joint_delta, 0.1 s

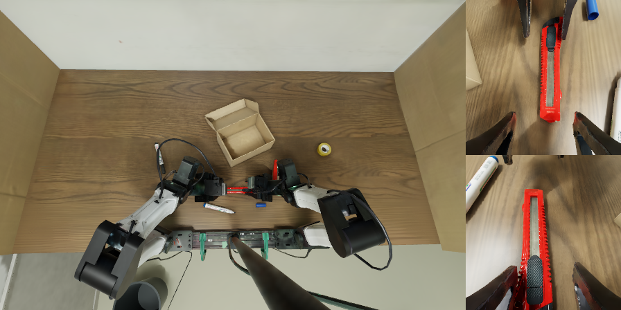R joints 17 89 17 12 -48 -60, 194 -60 25, 9 81 -58, 100 -5 8, 44. L joints -26 75 24 -11 36 59, 188 57 53, 9 -69 -72, -99 0 -13, 45. Camera 38 33 903, 32 -4 -95, -1 -100 3

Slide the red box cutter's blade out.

R502514507498449504501 L502497502500499502501
